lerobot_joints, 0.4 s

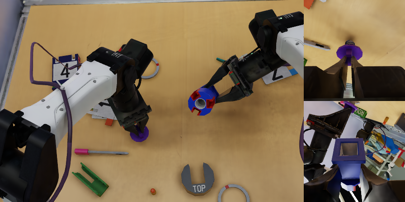R joints 16 133 112 -75 -60 51, 353 -36 147, -30 82 -49, -71 -53 -46, 31. L joints -26 113 87 -64 -1 -55, 307 133 57, 1 2 -100, 50 -87 -1, 9. Camera 2 -2 854, 43 12 -90, 6 -99 -10
{"right_j1.pos": 15.5, "right_j2.pos": 132.9, "right_j3.pos": 112.3, "right_j4.pos": -75.2, "right_j5.pos": -59.7, "right_j6.pos": 50.7, "right_grip.pos": 37, "left_j1.pos": -25.6, "left_j2.pos": 112.8, "left_j3.pos": 86.6, "left_j4.pos": -64.0, "left_j5.pos": -1.1, "left_j6.pos": -54.9, "left_grip.pos": 10}

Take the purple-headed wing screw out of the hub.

{"right_j1.pos": 15.3, "right_j2.pos": 133.5, "right_j3.pos": 113.4, "right_j4.pos": -76.4, "right_j5.pos": -59.5, "right_j6.pos": 50.0, "right_grip.pos": 19, "left_j1.pos": -25.0, "left_j2.pos": 113.1, "left_j3.pos": 84.7, "left_j4.pos": -61.4, "left_j5.pos": -0.3, "left_j6.pos": -54.7, "left_grip.pos": 0}
